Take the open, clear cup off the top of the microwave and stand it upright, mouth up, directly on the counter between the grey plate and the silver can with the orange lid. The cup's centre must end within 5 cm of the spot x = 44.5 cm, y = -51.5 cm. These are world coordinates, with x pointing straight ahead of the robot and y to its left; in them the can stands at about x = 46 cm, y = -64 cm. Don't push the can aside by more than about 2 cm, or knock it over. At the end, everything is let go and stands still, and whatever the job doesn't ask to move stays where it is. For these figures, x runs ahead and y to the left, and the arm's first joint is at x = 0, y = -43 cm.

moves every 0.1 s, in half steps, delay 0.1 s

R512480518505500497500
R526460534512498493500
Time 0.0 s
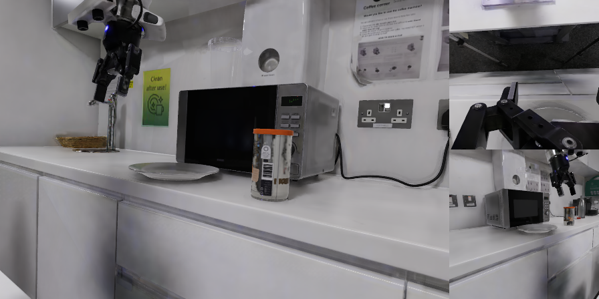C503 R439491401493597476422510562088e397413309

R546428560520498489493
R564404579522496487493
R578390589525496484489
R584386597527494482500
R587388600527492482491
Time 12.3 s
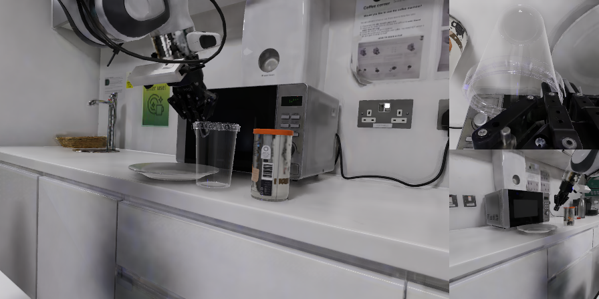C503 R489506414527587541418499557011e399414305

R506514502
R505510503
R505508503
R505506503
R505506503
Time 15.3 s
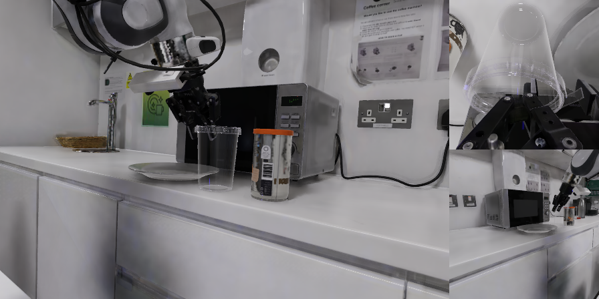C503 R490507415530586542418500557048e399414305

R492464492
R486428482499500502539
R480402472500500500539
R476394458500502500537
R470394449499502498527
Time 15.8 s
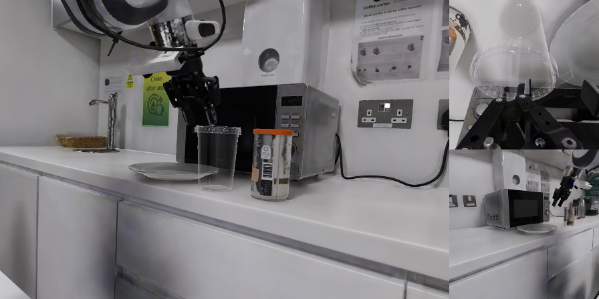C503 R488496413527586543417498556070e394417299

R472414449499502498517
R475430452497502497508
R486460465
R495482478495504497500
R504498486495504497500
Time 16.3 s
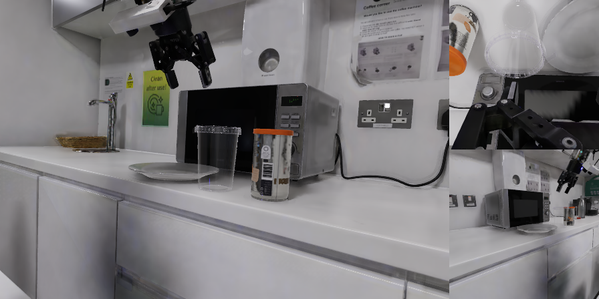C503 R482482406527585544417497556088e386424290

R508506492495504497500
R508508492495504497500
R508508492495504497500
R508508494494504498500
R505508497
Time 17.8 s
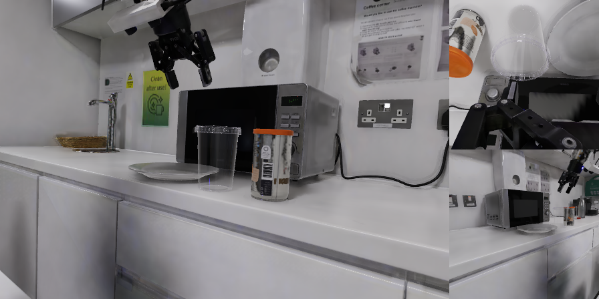C503 R483483405529586541418500557088e385424290

hold
hold
hold
hold
hold
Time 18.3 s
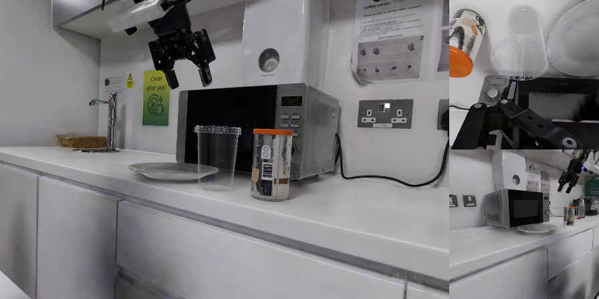C503 R483483405529586541418500557088e385424290

done
